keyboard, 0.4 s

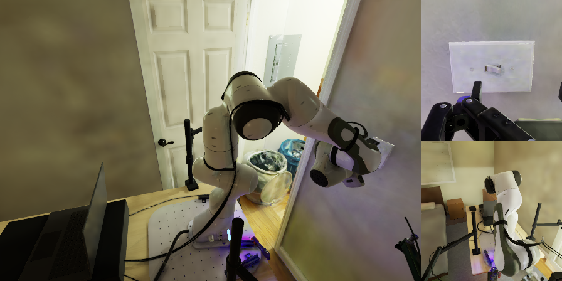R 677 483 684, 88 0 47, 0 -100 -1, 84. Camera 759, 0 53 85, 100 0 0

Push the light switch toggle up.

> w1
